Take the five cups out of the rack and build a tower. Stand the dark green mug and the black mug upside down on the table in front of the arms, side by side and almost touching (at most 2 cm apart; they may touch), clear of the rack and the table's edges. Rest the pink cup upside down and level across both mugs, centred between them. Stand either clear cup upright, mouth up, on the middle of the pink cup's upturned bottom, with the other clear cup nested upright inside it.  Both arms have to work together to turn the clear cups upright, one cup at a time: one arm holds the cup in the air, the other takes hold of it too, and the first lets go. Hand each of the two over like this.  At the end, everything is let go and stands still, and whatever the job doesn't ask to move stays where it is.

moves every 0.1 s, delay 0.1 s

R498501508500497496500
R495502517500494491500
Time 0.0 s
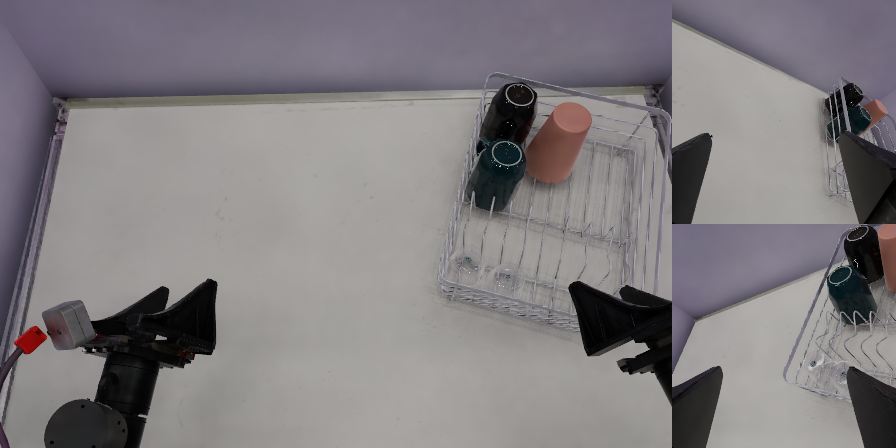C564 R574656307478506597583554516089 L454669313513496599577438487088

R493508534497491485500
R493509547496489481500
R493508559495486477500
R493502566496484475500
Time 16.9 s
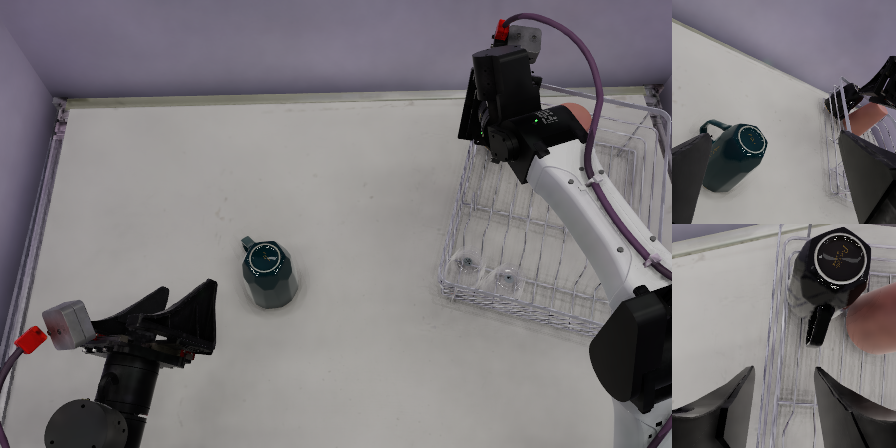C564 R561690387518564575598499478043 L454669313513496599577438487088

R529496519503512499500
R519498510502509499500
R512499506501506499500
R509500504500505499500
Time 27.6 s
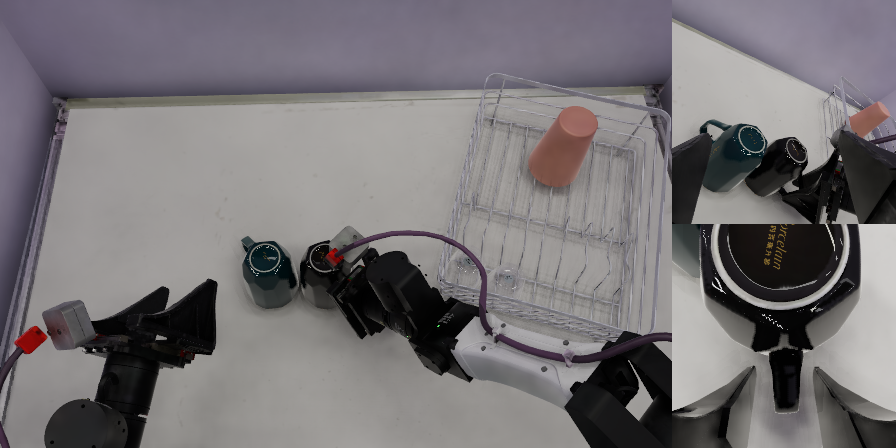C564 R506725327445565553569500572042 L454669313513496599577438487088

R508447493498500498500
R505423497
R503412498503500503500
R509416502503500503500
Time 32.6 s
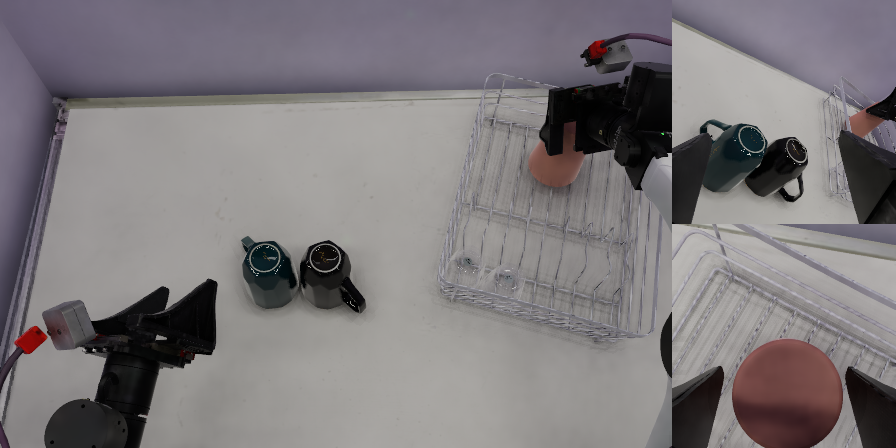C564 R594701392484560578598500520088 L454669313513496599577438487088

R501508497
R501507497
R501503499
R501498501
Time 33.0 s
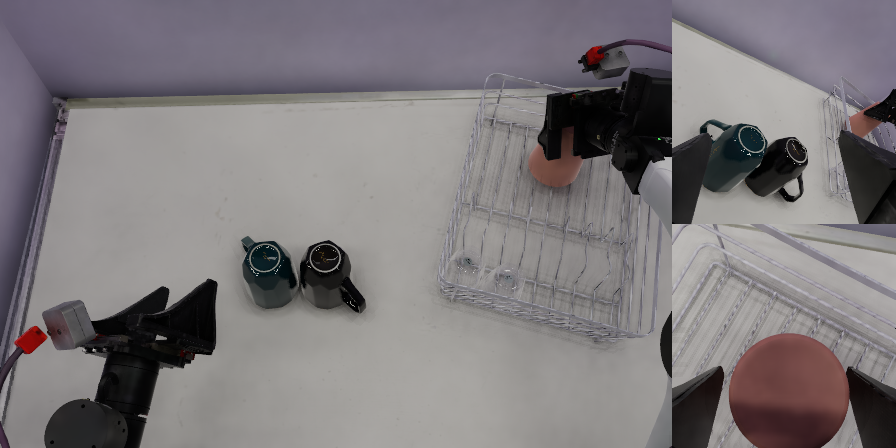C564 R594704392484561578598500520088 L454669313513496599577438487088

R502497501
R501498500
hold
hold
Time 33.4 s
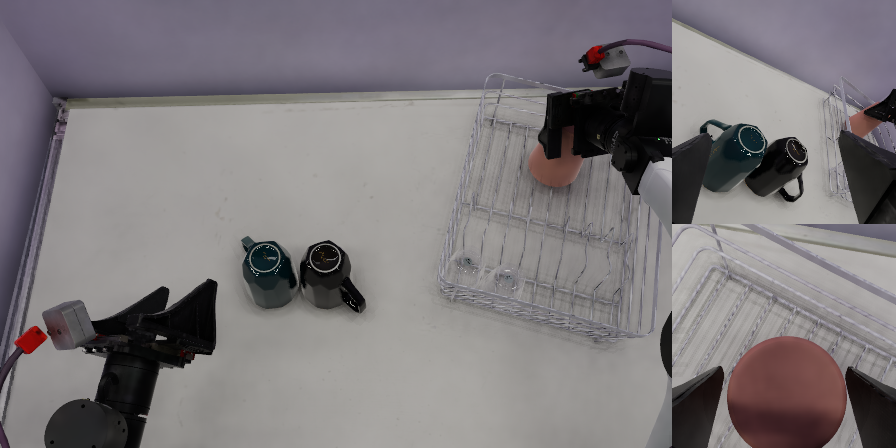C564 R595704392485560578598500520088 L454669313513496599577438487088

hold
hold
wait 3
R500499499500500501460
R500499499500500501460
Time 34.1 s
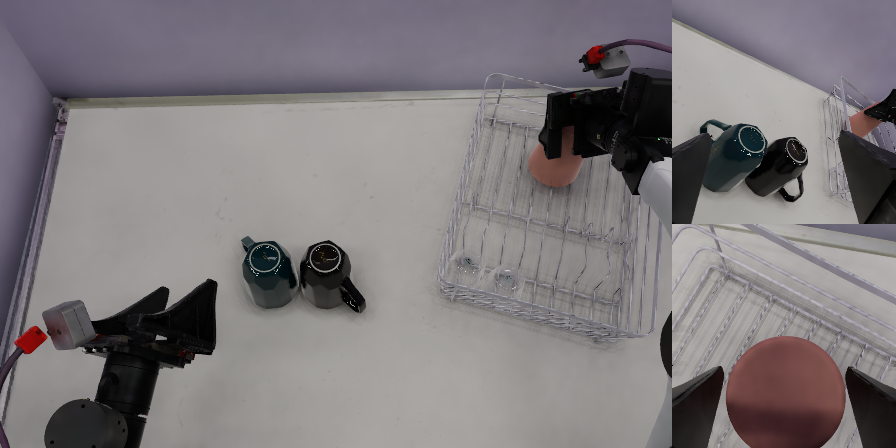C564 R595704392485560578598499519083 L454669313513496599577438487088

R500499499500500501460
R499499499500500501460
R499499499500500501460
R499499499500499500460
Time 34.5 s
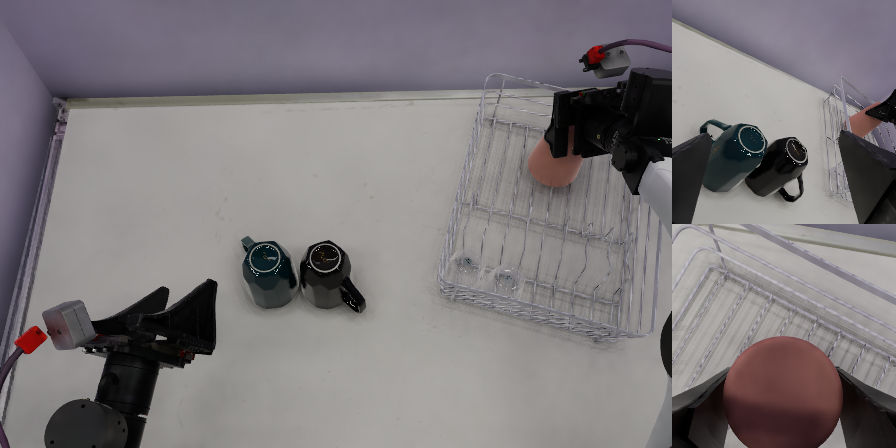C564 R595704392485560578598499519069 L454669313513496599577438487088

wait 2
R499493494497500501490
R498488490495500501490
R498472486494500501490
R497456484494499501490
R496436484496500501490
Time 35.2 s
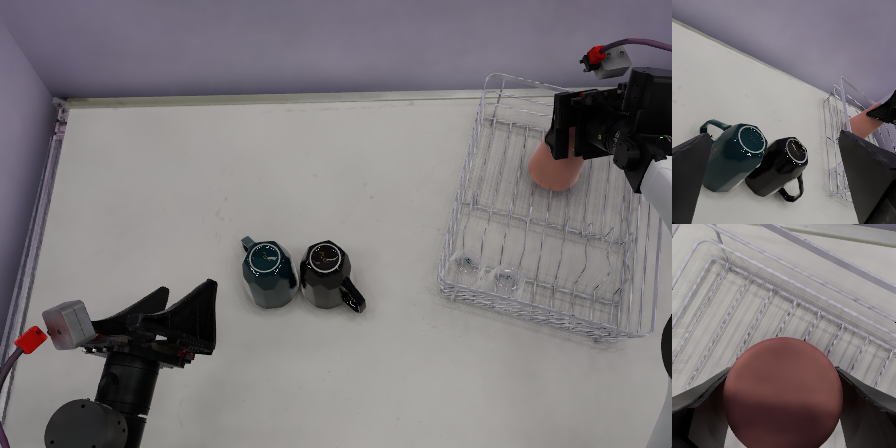C564 R595703390485564575598501519069 L454669313513496599577438487088

R495418486
R487408486505498499490
R478408484508497499490
R455428479508493499490
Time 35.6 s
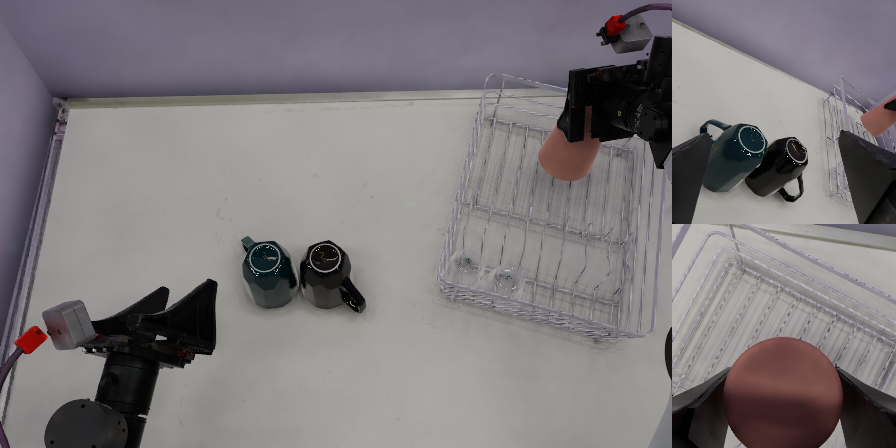C564 R594685387485565574598502519069 L454669313513496599577438487088

R435448475507490499490
R416468471505487499490
R411484467503486499490
R415492468502487499490
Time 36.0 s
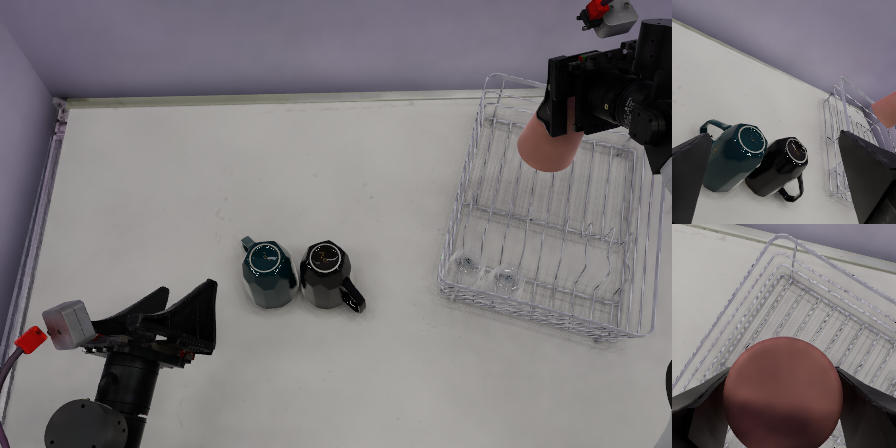C564 R576671378476561575596501529069 L454669313513496599577438487088

R420492471503488499490
R422488474505489500490
R421485474506489500490
R420483473507489501490
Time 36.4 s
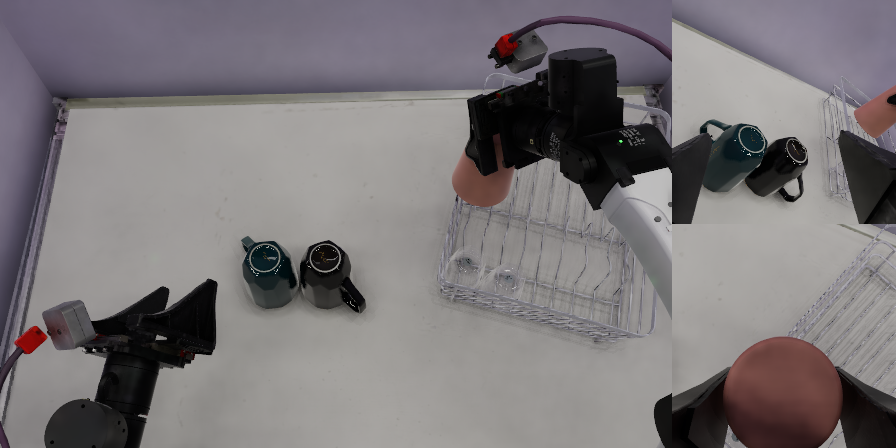C564 R550674366465565568590502544069 L454669313513496599577438487088

R420483473507488501490
R420485472506488501490
R420486472506489501490
R419487473505489501490
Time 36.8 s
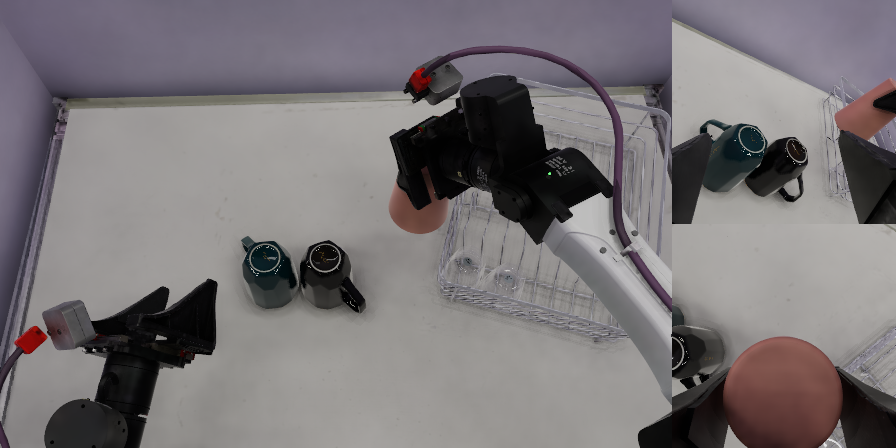C564 R525673355455564562582502557069 L454669313513496599577438487088

R417487475505489501490
R417488479505488501490
R419494479504489500490
R434502483503491500490
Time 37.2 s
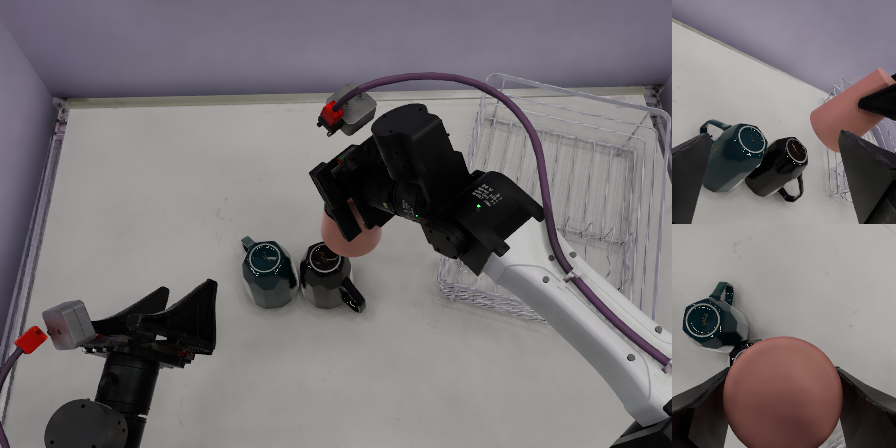C564 R500670344445561557572501569069 L454669313513496599577438487088

R446504488503493501490
R465508495503496501490
R475507502505499502490
R482508507506500503490
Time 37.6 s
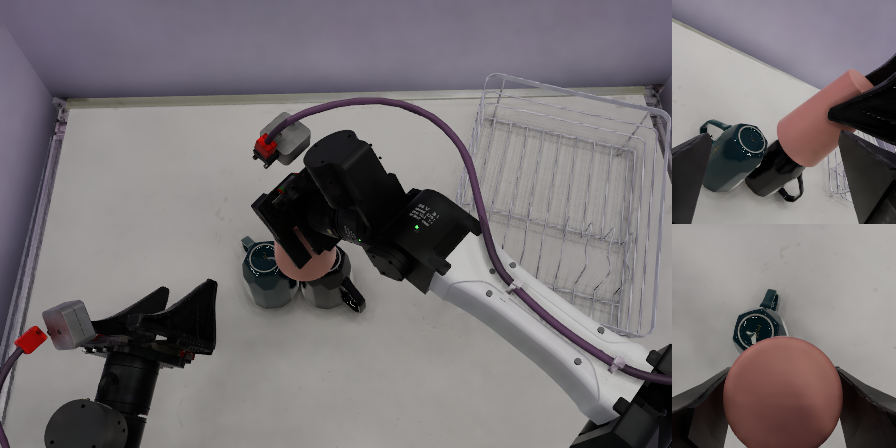C564 R486674338440562551566502575069 L454669313513496599577438487088

R483512507506500503490
R487520502503500501490
R490520500502500500490
R490511501503500501490
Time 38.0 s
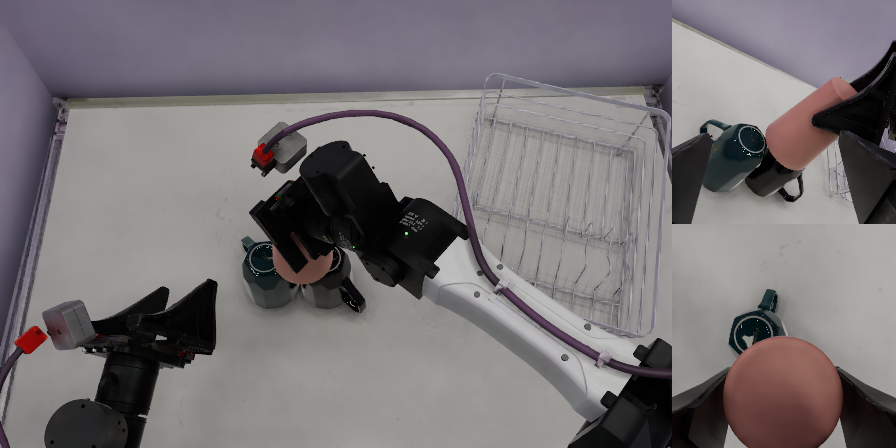C564 R485680338441562551566501575069 L454669313513496599577438487088

R490502502504500501490
R490498502504500501490
R492498501504500501490
R491498500503500501490
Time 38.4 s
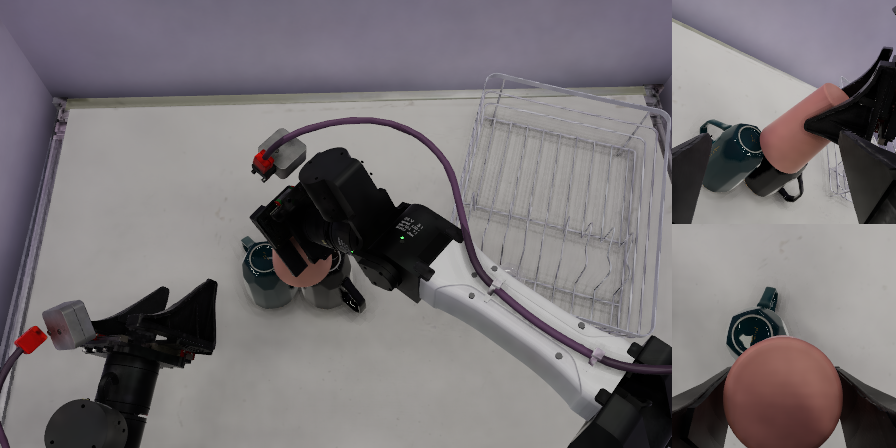C564 R485682338441562551566501575069 L454669313513496599577438487088

R491498500503500501490
R493498499
R494498501
R497498503
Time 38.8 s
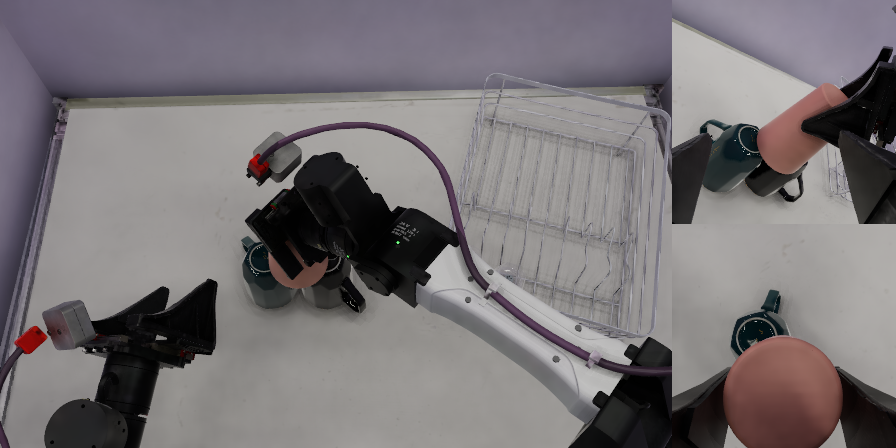C564 R483682337440561552566500575069 L454669313513496599577438487088

R499499504
R499500503
R500500502
R500500502
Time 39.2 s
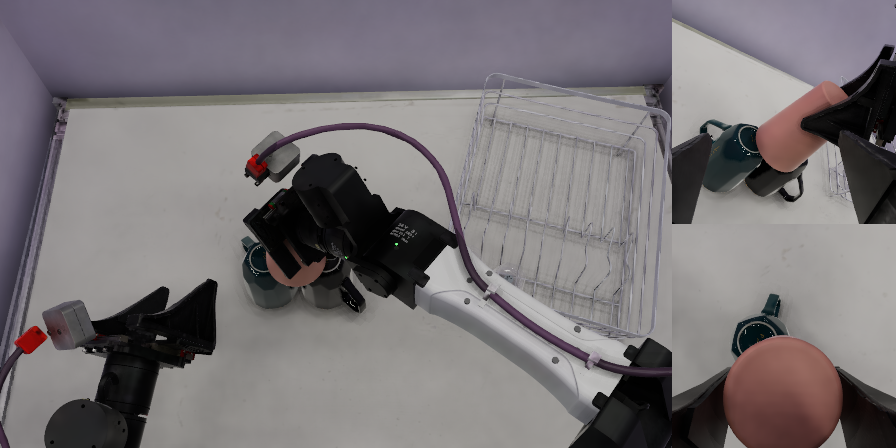C564 R483681338440560553566500575069 L454669313513496599577438487088

hold
hold
hold
R500498501
R499497501
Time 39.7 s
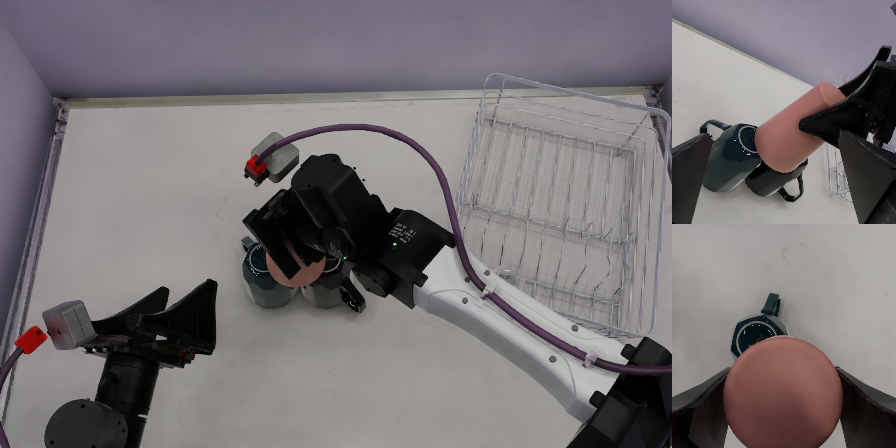C564 R483682338440561553566500575069 L454669313513496599577438487088

R499498500
R499498500
hold
hold
R500499500500499500521
